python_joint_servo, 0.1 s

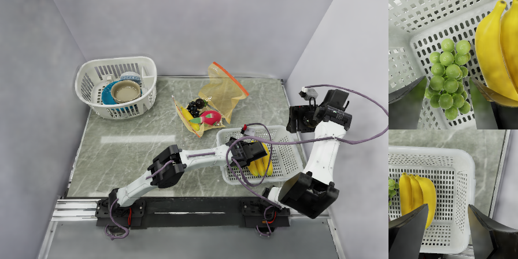R joints -30 74 77 -62 -21 -30, 270 -411 242, 60 7 -80, 11 -99 -1, 54. L joints -74 140 122 -47 -34 -48, 223 -203 69, 63 -19 -75, -31 -95 -1, 60. Camera -174 12 962, 51 -2 -86, -1 -100 1
right.servo_j([-0.525, 1.288, 1.350, -1.085, -0.368, -0.521])
right.gripper.move(0.054)
left.servo_j([-1.287, 2.435, 2.132, -0.819, -0.594, -0.833])
left.gripper.move(0.060)

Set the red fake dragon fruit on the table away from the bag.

right.gripper.move(0.055)
left.servo_j([-1.289, 2.438, 2.136, -0.834, -0.592, -0.834])
